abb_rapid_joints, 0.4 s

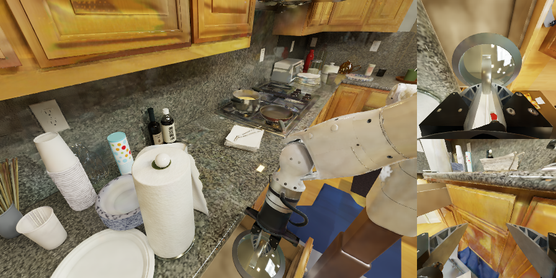R joints -78 -4 -8 -117 29 -45 -36, 265 -198 -91, 81 48 -33, 51 -86 1, 78. L joints 111 55 -87 -124 -37 33 -46, 308 409 34, 3 41 -91, -100 7 0, 14. Camera 290 682 580, 48 -67 -57, -81 -58 0
T_ROB_R: MoveAbsJ [-77.6,-4.5,-8.2,-117.1,29.3,-44.7,-35.9], vmax, fine, tool0;
T_ROB_R: g_MoveTo 78.0;
T_ROB_L: MoveAbsJ [111.2,54.5,-86.6,-123.6,-37.2,33.2,-45.7], vmax, fine, tool0;
T_ROB_L: g_MoveTo 13.9;

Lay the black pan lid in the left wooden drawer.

T_ROB_R: g_MoveTo 77.9;
T_ROB_L: MoveAbsJ [124.9,50.8,-89.9,-121.2,-36.7,38.4,-36.8], vmax, fine, tool0;
T_ROB_L: g_MoveTo 0.0;
